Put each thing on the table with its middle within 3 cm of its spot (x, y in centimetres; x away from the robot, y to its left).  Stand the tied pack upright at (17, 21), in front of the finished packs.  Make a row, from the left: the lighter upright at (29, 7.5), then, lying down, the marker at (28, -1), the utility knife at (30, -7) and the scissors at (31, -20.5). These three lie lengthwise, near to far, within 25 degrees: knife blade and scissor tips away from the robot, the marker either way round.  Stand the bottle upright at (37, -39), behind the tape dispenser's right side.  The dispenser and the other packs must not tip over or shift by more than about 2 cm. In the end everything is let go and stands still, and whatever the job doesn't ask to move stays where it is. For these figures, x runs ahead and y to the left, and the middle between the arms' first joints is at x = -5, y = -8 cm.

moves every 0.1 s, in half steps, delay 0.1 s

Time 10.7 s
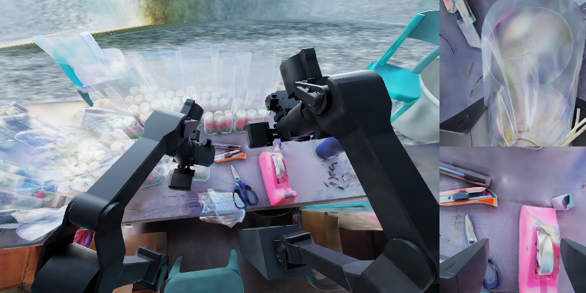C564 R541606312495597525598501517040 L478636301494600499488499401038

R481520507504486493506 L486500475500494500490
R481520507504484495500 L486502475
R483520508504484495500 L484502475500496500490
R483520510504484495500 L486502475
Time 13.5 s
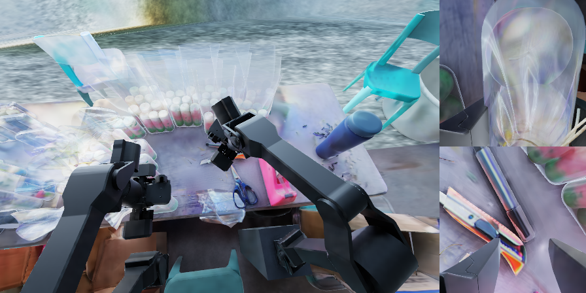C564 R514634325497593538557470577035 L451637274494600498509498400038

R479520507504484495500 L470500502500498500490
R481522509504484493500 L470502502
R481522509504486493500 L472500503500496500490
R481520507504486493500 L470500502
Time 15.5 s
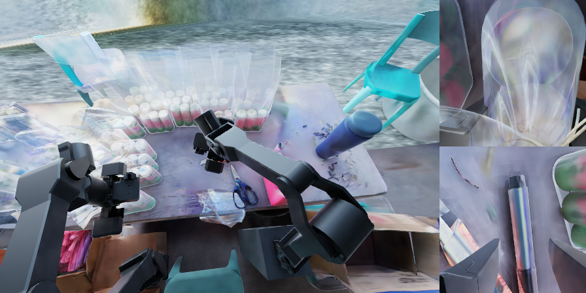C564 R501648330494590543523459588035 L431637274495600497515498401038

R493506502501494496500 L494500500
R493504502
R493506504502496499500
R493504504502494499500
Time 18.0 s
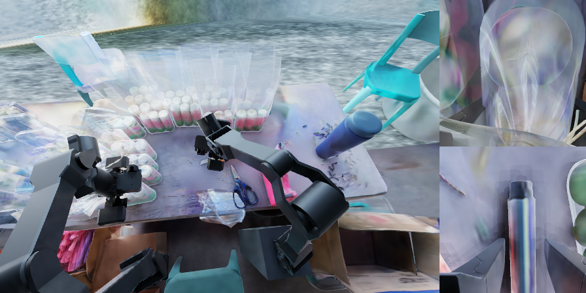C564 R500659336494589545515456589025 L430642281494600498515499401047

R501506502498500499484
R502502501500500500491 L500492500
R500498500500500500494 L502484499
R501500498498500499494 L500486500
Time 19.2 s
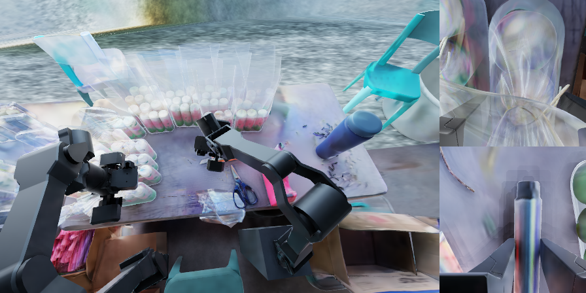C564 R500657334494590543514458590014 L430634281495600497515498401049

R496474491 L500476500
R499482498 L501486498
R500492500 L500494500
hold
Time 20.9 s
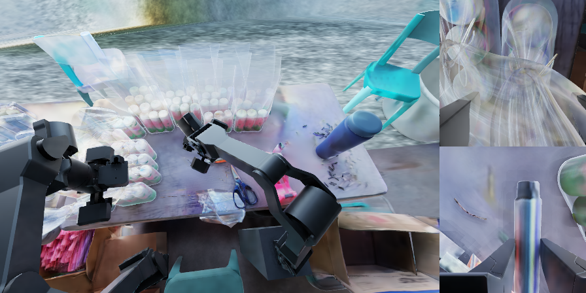C564 R494650329505591541545462581014 L428624282492600502517503402073

R478494488495538505490 L492474500508496502500
R478496488495538505490 L492474500506498502500
R478500488494538507490 L491474502505498504500
R478502488496538507490 L491474502505498504500
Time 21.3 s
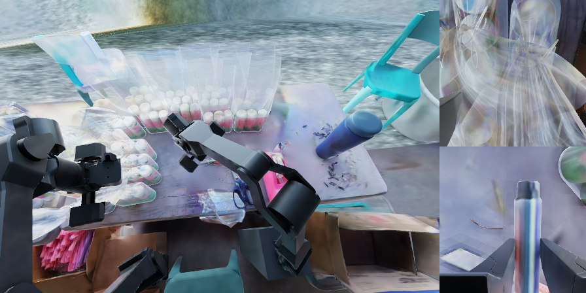C564 R490649327512593535566466567014 L426619282490599506520508402086

R478504488495538505490 L493474502508496502500
R478504490495538505490 L491474502508496502500
R476508489495538505490 L491474502506498502500
R477510487495538505490 L493474502505498504500
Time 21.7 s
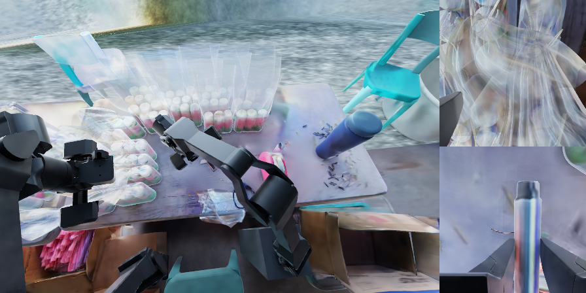C564 R486650324518594529582469548014 L424614282488599510522512403086

R478512488494538507490 L493474502505498504500
R478512488496538507490 L492476500506496502500
R478514488495538505490 L492474500506496502500
R480514488495532505490 L491474502506496502500
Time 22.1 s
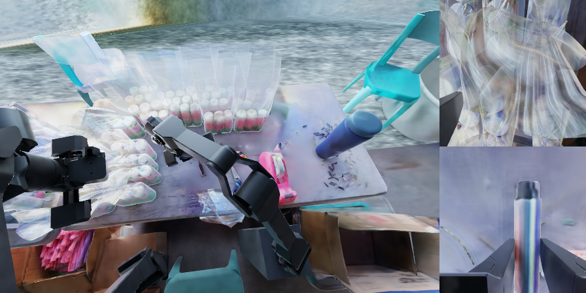C564 R482653322522595521593473525014 L422609282486598513523516404086

R482518489496526505490 L493474502508498502500
R489522495498516501490 L496486501
R492526498498506499490 L498494499
R498522499
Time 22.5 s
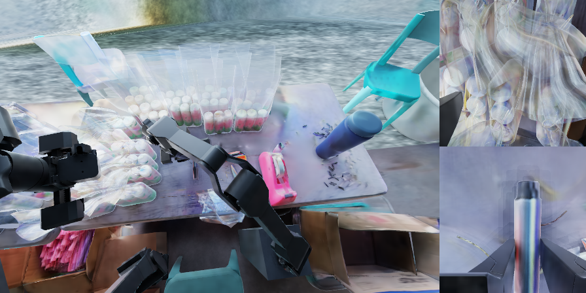C564 R480657320523596516596475510014 L421605282485597516525520405086

R499518498
R498508501499500502515
R500504500500500500515
R501504498500500500514
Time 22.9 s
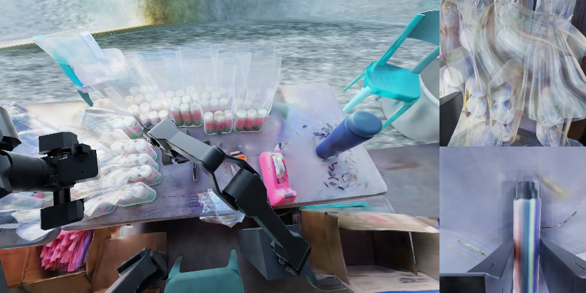C564 R479659320523596515596475510023 L421605282485597517524520405086

hold
R498490499
R494478498
R492470500
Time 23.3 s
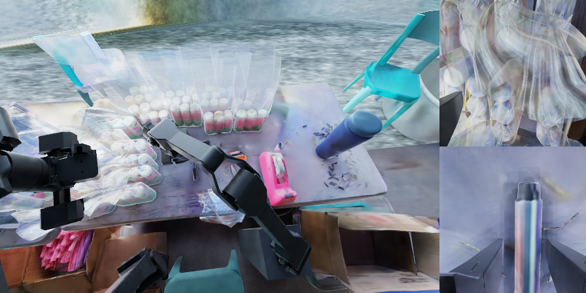C564 R479659320523596516597476510030 L421605282485597517524520405086

R494470498500496500500
R501472502498484501500
R509474507496474501500
R514476510494464500500
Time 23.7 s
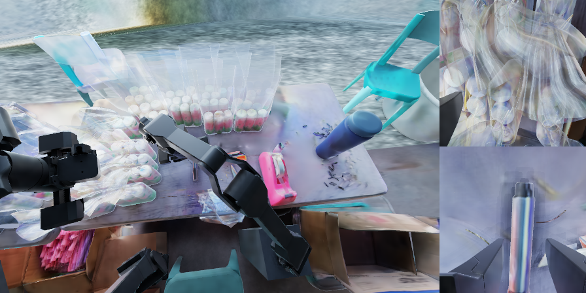C564 R478653320522596516596476516030 L421605282485597517524520405086

R516478509492462498500
R516478511494460500500
R516478511494460500500
R511488507496476501500
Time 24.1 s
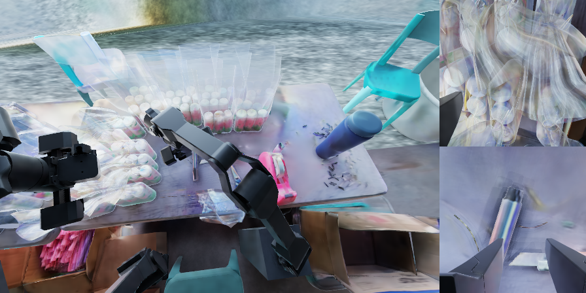C564 R481648322517597515588478542030 L421605282485597517524520405086

R509488507496478501500
R509486505496476501500
R511486505496474499500
R509486505496476499500
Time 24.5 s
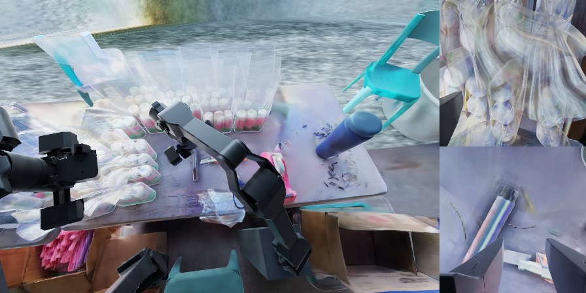C564 R483646324514598514579480558030 L421605282485597517524520405086

R511490505496478501500
R509486507498478501500
R507490504496480499500
R507490504498482499500
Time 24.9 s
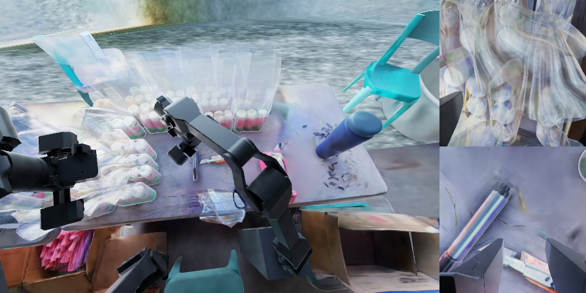C564 R485644325511598514569482570030 L421605282485597517524520405086

R505490504498484501500
R508494502496486499500
R505492504498486499500
R506492502498486499500
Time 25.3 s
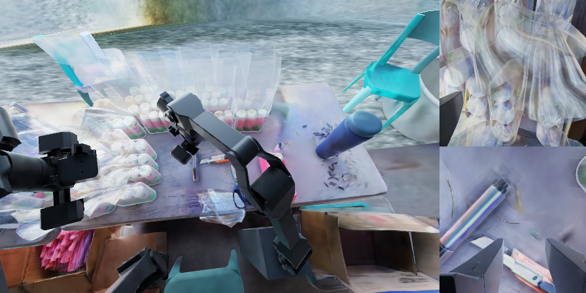C564 R486642326510599512561484577030 L421605282485597517524520405086

R506494502498488501500
R505494504498488501516
R506492502498488499516
R505492504498488499506
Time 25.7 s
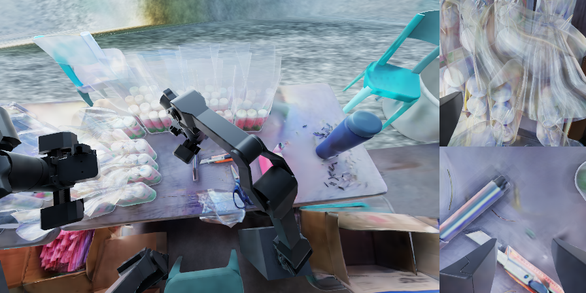C564 R487641327508599511555486583043 L421605282485597517524520405086

R505490504498486501500
R505492504498486501500
R506492502498488499500
R504494501498490499500
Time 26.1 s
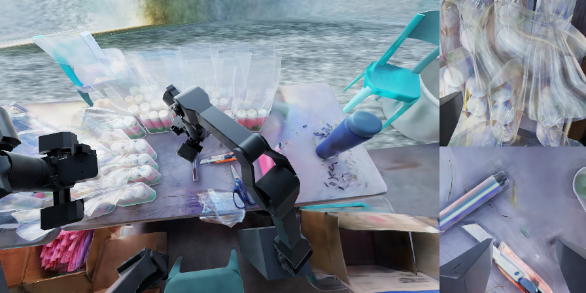C564 R488640328507599510547488588045 L421605282485597517524520405086

R500496500
hold
hold
hold
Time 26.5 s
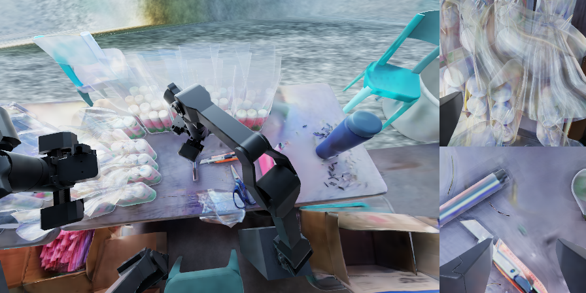C564 R488639328507599510543488589045 L421605282485597517524520405086

hold
R502502499
R509506498498492499500
R516514496496480499500
R522520494494468498500
R530524490492462498500
R533526486490458497500
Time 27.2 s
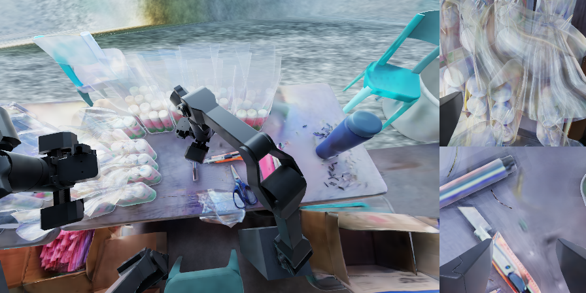C564 R492642327506600507530491595045 L421605282485597517524520405086

R533528484490456499500
R536530483492456500500
R536528483493456502500
R532526482493460502500
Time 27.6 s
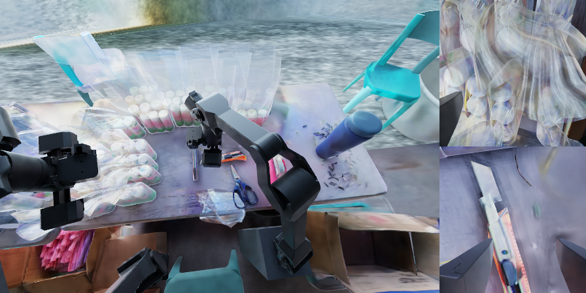C564 R498648324504600502500498600045 L421605282485597517524520405086

R526522482493466502500
R521516485498474501500
R513510491499484502500
R505502497499494502500
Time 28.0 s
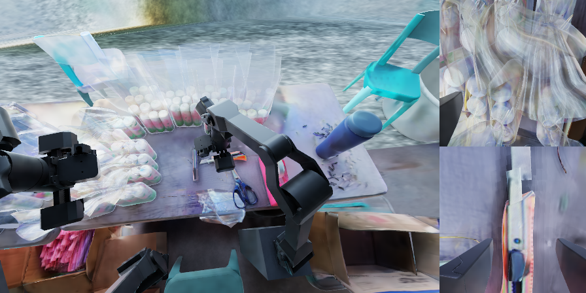C564 R503652321502600498478502598045 L421605282485597517524520405086

hold
hold
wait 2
R504512499501502498500
R505522497501504496500
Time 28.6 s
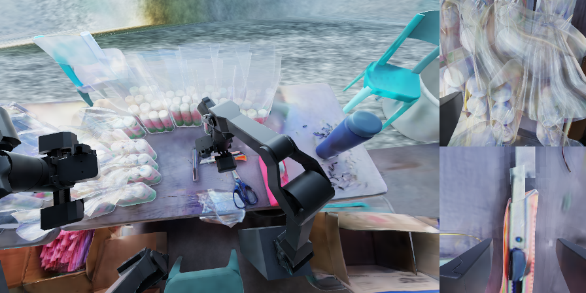C564 R503652321502600498477502597045 L421605282485597517524520405086

R507528498502504494500
R506528500
R504518501
R502516501
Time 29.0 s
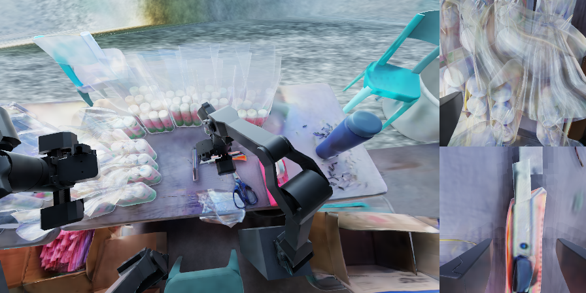C564 R504656320504600499479502598045 L421605282485597517524520405086

R502520501
R502518499
R501516498
R500514500
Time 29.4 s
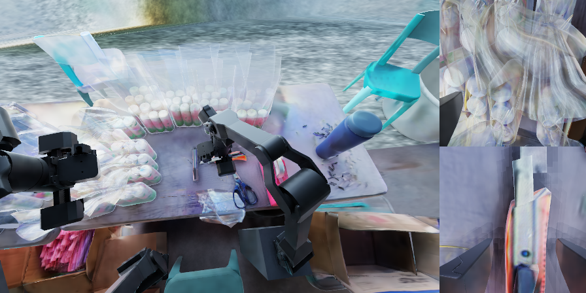C564 R504660320504600499479502598045 L421605282485597517524520405086

R500512500498500499466
R502506501498502499466
R499500502500502500481
R500502500501500498485
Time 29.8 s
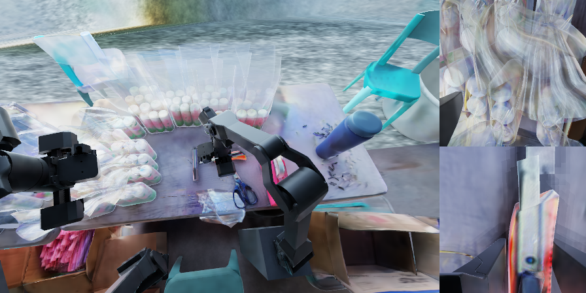C564 R504661320504600499479502598027 L421605282485597517524520405086

R500502500500500500485
R502502501500500500485
R500490500
R502480501
R500474500
R500474500
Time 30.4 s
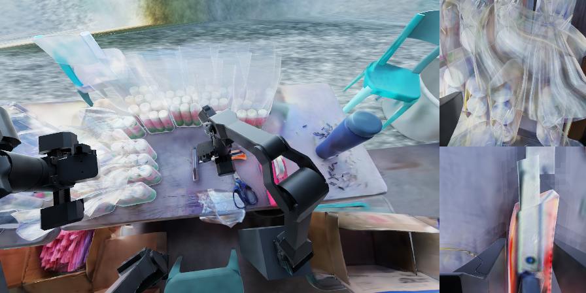C564 R504659320504600499480502598027 L421605282485597517524520405086

R500474500
R499472502
R498484499
R499492502
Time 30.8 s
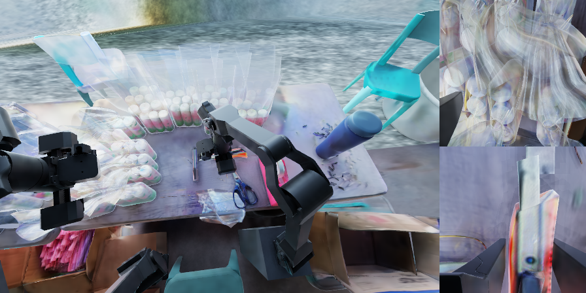C564 R504655320505600498480503598027 L421605282485597517524520405086

hold
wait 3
R496494501500516500490
R491488504500532500490
R488486505499544502490
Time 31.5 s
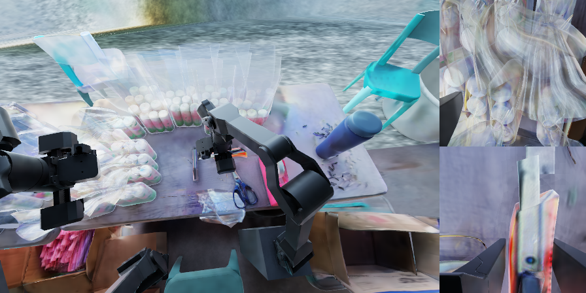C564 R504653320504600498485502599027 L421605282485597517524520405086

R487488503499542502490
R488488505499542502490
R488488505499542502490
R488490505499542502490
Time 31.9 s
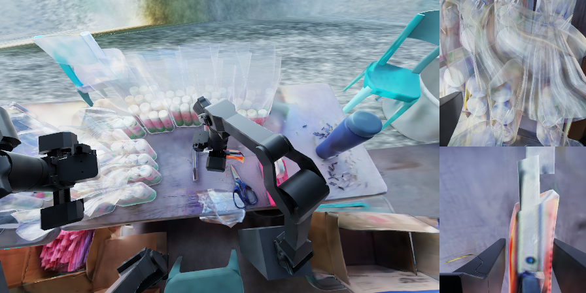C564 R502651321503600498515502599027 L421605282485597517524520405086

R489492503499540502490
R489494503498540501490
R489496503498542501490
R488498505500542500490
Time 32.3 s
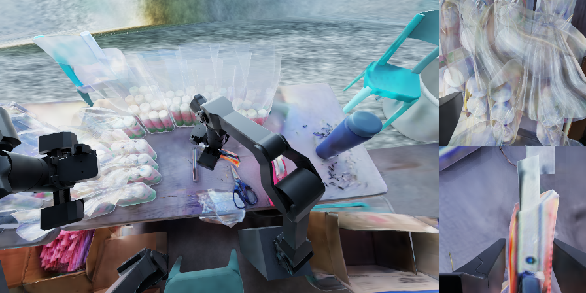C564 R500649322502600496542502591027 L421605282485597517524520405086

R488500505499542502490
R486502505499540502490
R489508503498542501490
R488510505498542501490
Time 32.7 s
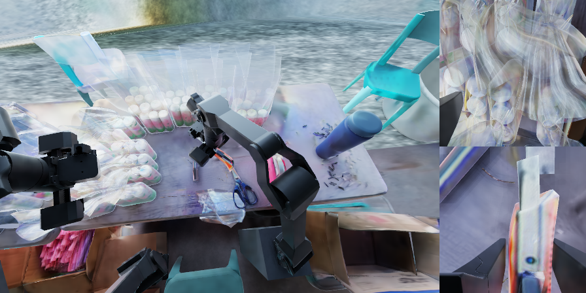C564 R498649322501600496567502575027 L421605282485597517524520405086

R487512503498542501490
R488514505499542502490
R488516505499540502490
R488516507499540502490
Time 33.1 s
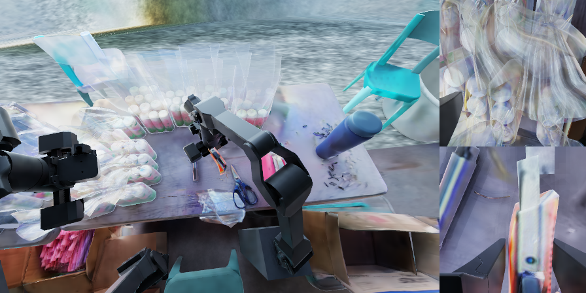C564 R496652323500600496585503552027 L421605282485597517524520405086

R488516505498542501490
R488518505499538502490
R491524504499532502490
R495518503500518500490
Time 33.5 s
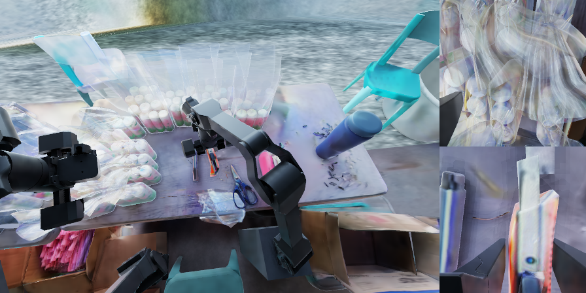C564 R494655323498600496596503527027 L421605282485597517524520405086

R498516501500506500490
R500520500
R499520502
R500518500
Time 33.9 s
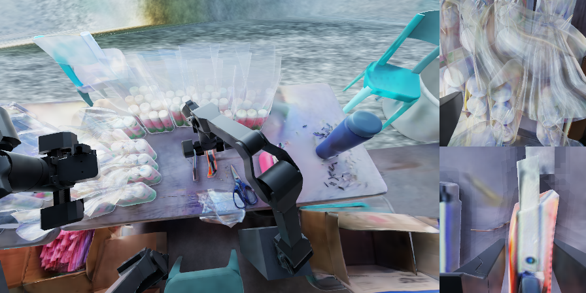C564 R494659323498600496597503522027 L421605282485597517524520405086

R500516500
R500510500500502500514
R501506498500502500513
R502502501500502500511
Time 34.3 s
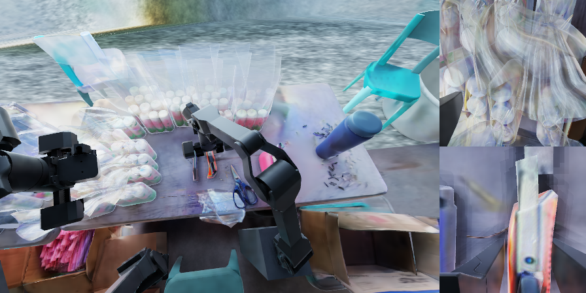C564 R493661324498600496597503522035 L421605282485597517524520405086

hold
hold
hold
hold
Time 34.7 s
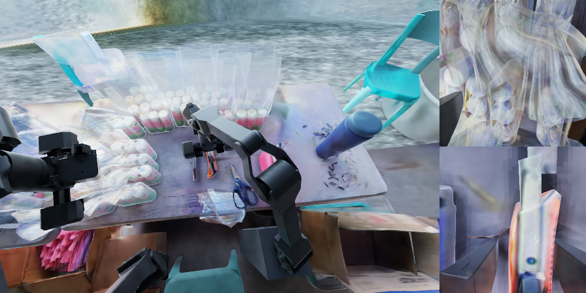C564 R494661323498600496597503522037 L421605282485597517524520405086

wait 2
R501492498
R501482498
R498472499
R499472502
R500472500
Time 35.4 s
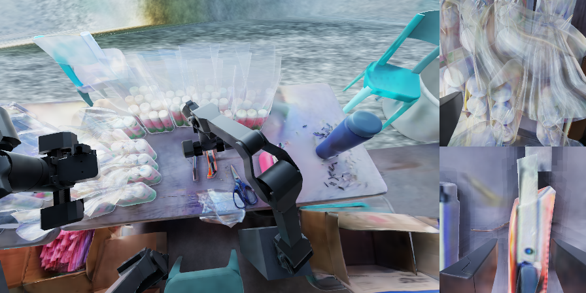C564 R494658323498600496598503522037 L421605282485597517524520405086

R498472499
R498482499
R499492502
hold
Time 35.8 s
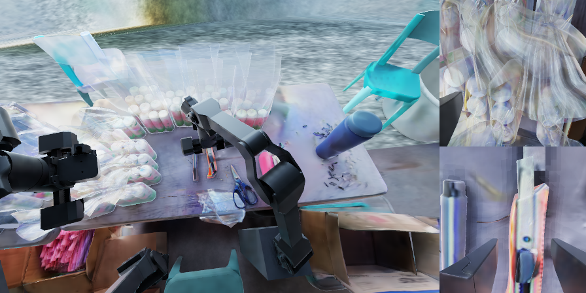C564 R494654323498600496598503522037 L421605282485597517524520405086

hold
R499496496
R501490482502498499500
R504486462505496497500
R507478444507496498500
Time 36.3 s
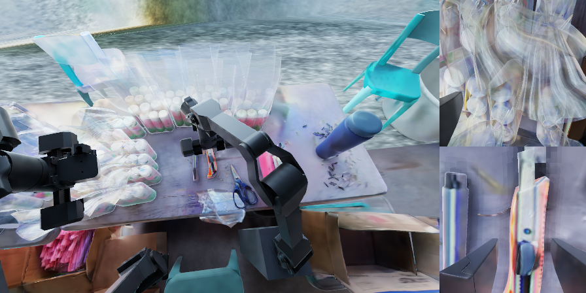C564 R494653321498600496597503523037 L421605282485597517524520405086

R512474433511498497500
R520476420513496497500
R530484413513496497500
R538490407513496497500
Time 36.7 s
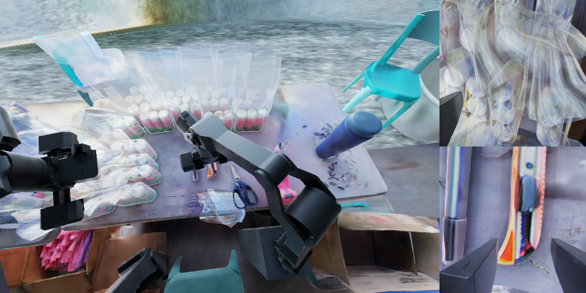C564 R497648307500600504597499525037 L421605282485597517524520405086

R546496409515496498500
R551504414515496500500
R553512421515496500500
R552520431514496502500
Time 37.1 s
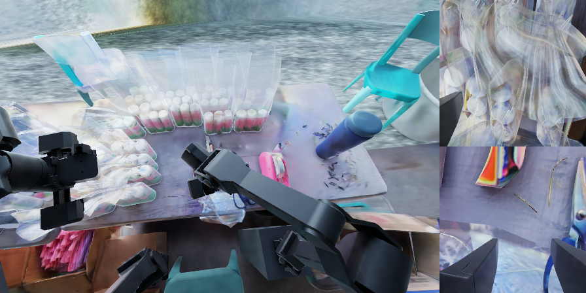C564 R506647289501599514596495528037 L421605282485597517524520405086

R549522443512496501500
R543522456510498503500
R531518469508498502500
R517512482
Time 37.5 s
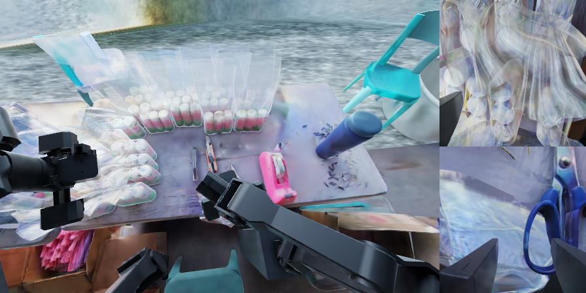C564 R516650279499597522595494530037 L421605282485597517524520405086

R506506493
hold
hold
hold
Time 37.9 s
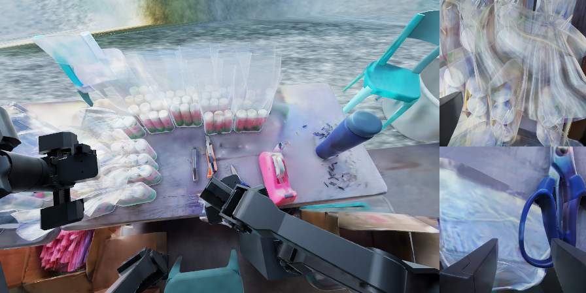C564 R517651277499597524595494530037 L421605282485597517524520405086

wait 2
R501510502485504500482
R501522502469506500482
R501528502465506501493
R501526502471504500509
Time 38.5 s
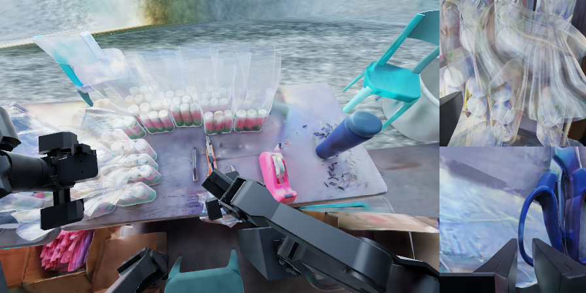C564 R518654278499599511596498527017 L421605282485597517524520405086

R501518502482502499500
R499516502492500500500
R500518500
R500520500
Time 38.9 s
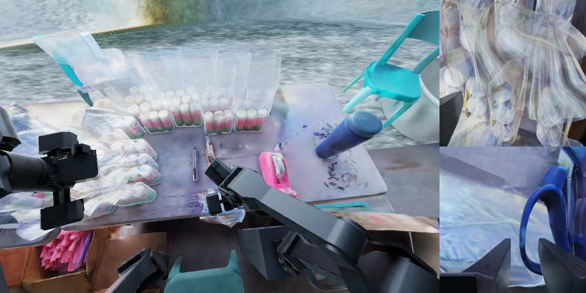C564 R518658278499600500597501525020 L421605282485597517524520405086

R500512500
R500510500
R500512500
R501510498
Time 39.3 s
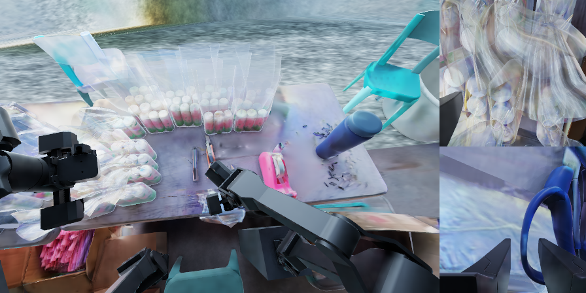C564 R518661278499600500597501525020 L421605282485597517524520405086

R501506498498500499480
R500504500498500499480
R502502501498500499494
hold
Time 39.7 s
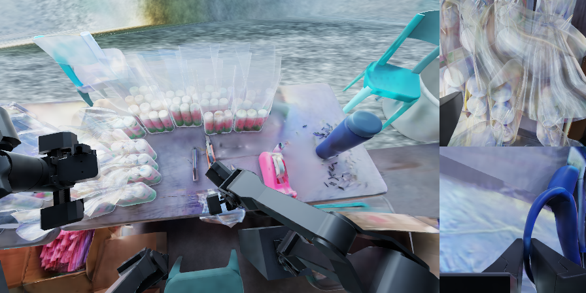C564 R518661278500600500597501525004 L421605282485597517524520405086

hold
hold
R501494498
R498486499
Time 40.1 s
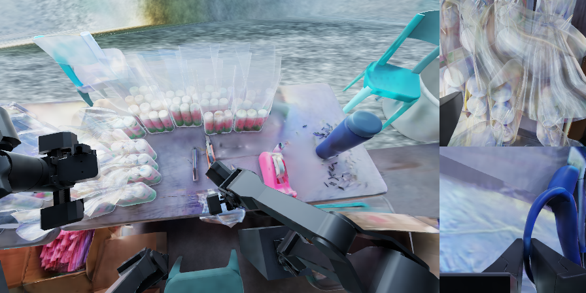C564 R518661278499600499597501525004 L421605282485597517524520405086

R498480499
R499480502
R499478502
R498478499
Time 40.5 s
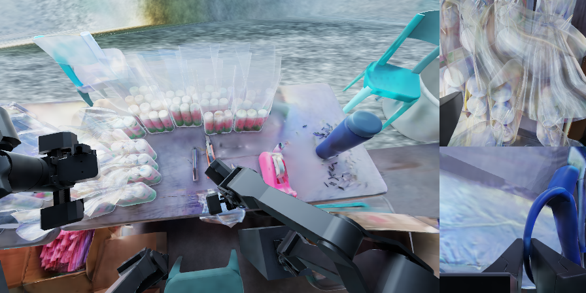C564 R518658278500600499597501525004 L421605282485597517524520405086

R498488499
R500496500
hold
hold
